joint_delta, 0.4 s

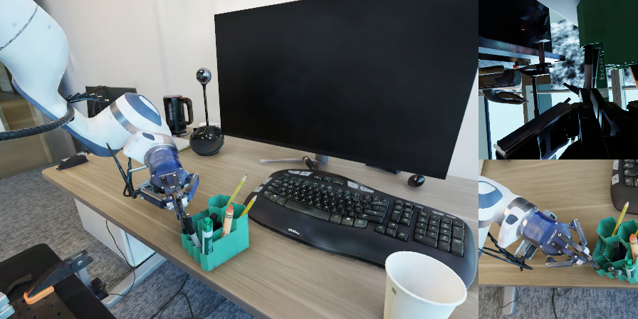R joints 43 62 -24 -81 -22 83 148, 513 50 95, -40 -85 -35, 89 -45 6, 7. Camera 258 -332 388, 70 60 -38, 64 -77 -4

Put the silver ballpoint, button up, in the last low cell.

R503514490515508505492515
